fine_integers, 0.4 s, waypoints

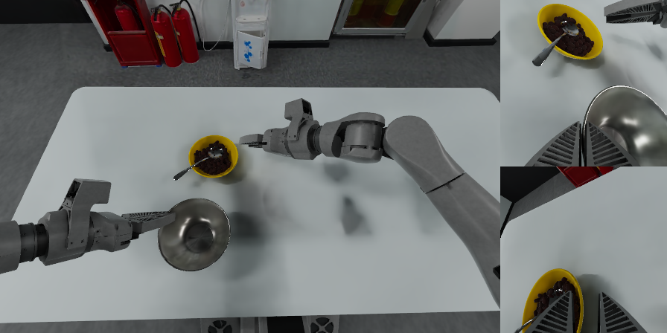R 695 82 76, 43 61 -66, 15 -77 -61, 29. L 475 278 83, 36 -59 -72, -39 -80 46, 4. Camera 303 98 642, 48 -3 -88, -3 -100 2
69528,8209,7552,-23782,68,-6153,2904,47451,27838,8342,24517,-3710,6329,440

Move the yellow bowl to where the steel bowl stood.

69534,8464,7508,-23783,67,-6145,2950,48125,33183,8418,24593,-3662,6351,0
